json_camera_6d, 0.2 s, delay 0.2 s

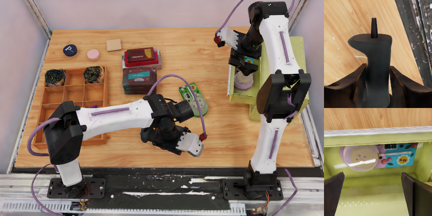R 306 -165 941, -17 37 91, 20 -90 40, 87. L 18 124 900, 26 56 79, -45 79 -41, 35. Camera 936, -3 -48 -88
{"right": {"position": [0.306, -0.165, 0.941], "rotation": [-0.964, -0.252, -0.081, 0.201, -0.895, 0.398], "gripper": 0.087}, "left": {"position": [0.018, 0.124, 0.900], "rotation": [0.855, 0.248, -0.455, -0.450, 0.791, -0.414], "gripper": 0.035}}

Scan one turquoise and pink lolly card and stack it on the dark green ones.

{"right": {"position": [0.307, -0.151, 0.926], "rotation": [-0.964, -0.259, -0.060, 0.210, -0.880, 0.427], "gripper": 0.088}, "left": {"position": [0.018, 0.124, 0.900], "rotation": [0.855, 0.248, -0.455, -0.450, 0.791, -0.414], "gripper": 0.000}}
